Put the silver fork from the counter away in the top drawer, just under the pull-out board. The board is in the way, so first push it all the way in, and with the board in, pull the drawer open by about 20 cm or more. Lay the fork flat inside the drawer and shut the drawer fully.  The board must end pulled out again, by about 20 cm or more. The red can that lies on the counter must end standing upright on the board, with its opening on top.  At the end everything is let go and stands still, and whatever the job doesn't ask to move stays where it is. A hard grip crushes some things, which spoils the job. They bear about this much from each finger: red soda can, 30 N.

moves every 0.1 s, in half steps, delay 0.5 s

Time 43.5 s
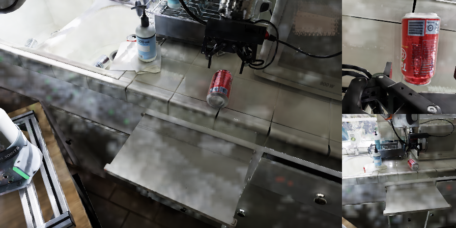C549 R539625396497600491405500530088e430534362

R505560497501504495500
R504544495501504495500
R504524495500504493500
R505512497500504493500
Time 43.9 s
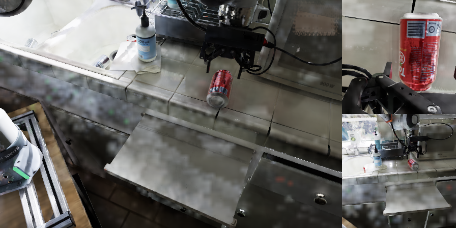C549 R538631396495599491405498530088e432535362

R505504497500506493500
R505504497500506493500
R505504497500506493476
R504504495500506493476
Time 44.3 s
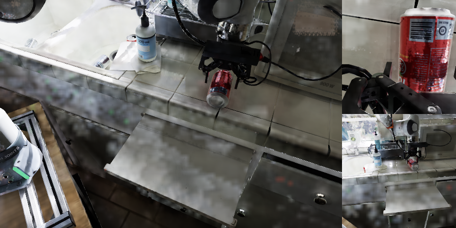C549 R538640396494599491404497529088e434537362

R500502496501504495479
R497500495501504497489
R494496497
R494496497
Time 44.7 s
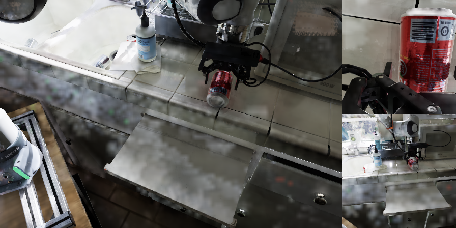C549 R538641396495599491404497529087e434538362

R495496499
R496496500
R498486501
R500474504
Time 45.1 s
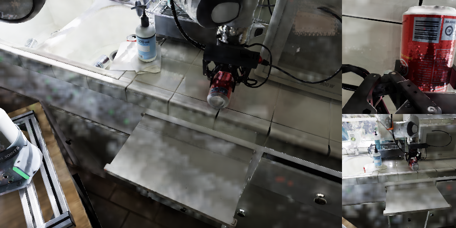C549 R540642396497600492405500530065e434537362

R496446498
R492420491
R484412480
R477410469
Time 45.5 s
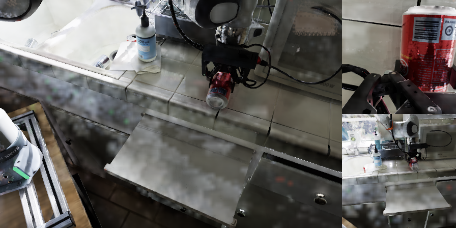C549 R539642395497600491405500531065e433537362

R478432471501498506500
R482454476502496508500
R483478487502494508500
R485492495502494508500
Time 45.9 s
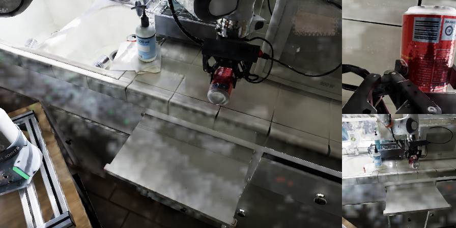C549 R539635395499600491405502532065e431534361

R487500498502494508500
R488500500502494508500
R490498499502494508500
R493496500504494507500
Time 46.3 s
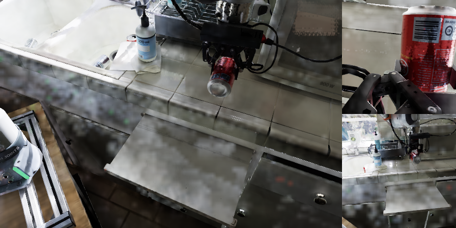C549 R538624391500600490406504533065e426531360

R496496500503496505500
R498494501
R501496502
R502496503
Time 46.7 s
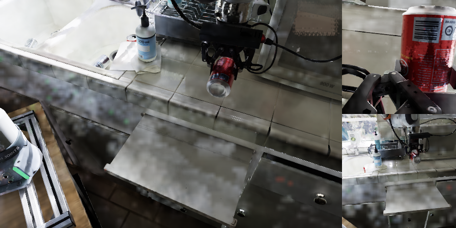C549 R537625390500599490406503533065e426530360

R503498505
R503500505
R504502502
R504502502
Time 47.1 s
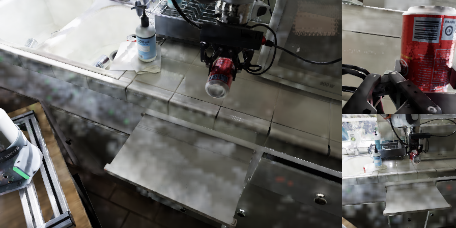C549 R536624390498600491405501531065e425530360

R503504501
R503504501
R501502495506500499500
R500502488511502496500
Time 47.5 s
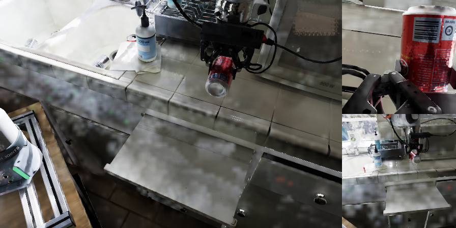C549 R536624390497600491405500531065e425530360

R497500467528502488500
R493496448542502480500
R484490424556504472500
R472486408560504468500
R463482401563506466500
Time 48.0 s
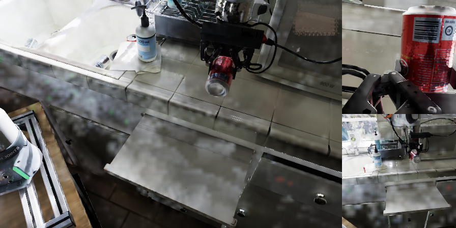C549 R536624390497600493405499531065e425530359

R459484401562508464500
R459486406562508464500
R461490405561508465500
R464494405562508467500
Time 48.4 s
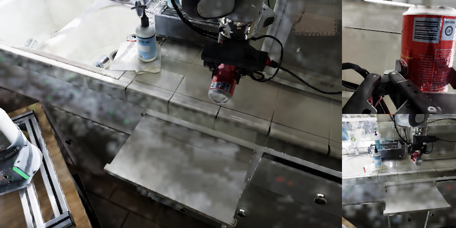C549 R538623385503598517405497532065e421527354

R462496406564506470500
R465514407565506472500
R470536409566506474500
R478576414565504476500
